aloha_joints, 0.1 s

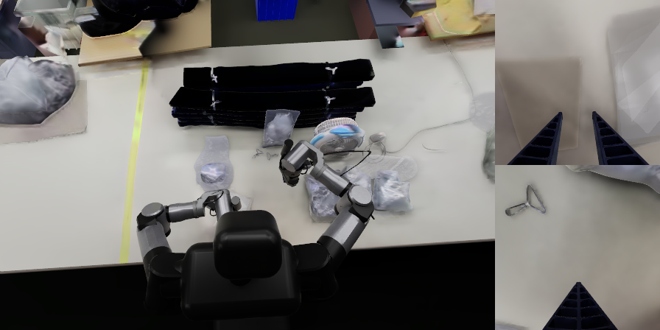R joints -62 -58 52 -92 -77 86 25, 391 -224 114, -1 -1 -100, -94 -34 1, 0. L joints -53 35 -68 -110 52 87 -51, 246 49 14, 1 -1 -100, 84 -54 1, 36. Camera 20 -28 1292, 37 -2 -93, -6 -100 -1
[-0.917, 0.616, -1.195, -1.924, 0.915, 1.512, -0.882, 0.35, -1.077, -1.010, 0.905, -1.607, -1.351, 1.508, 0.434, 0.00]

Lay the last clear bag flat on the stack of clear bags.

[-0.914, 0.614, -1.196, -1.924, 0.913, 1.513, -0.883, 0.00, -1.077, -1.010, 0.905, -1.607, -1.351, 1.508, 0.434, 0.00]
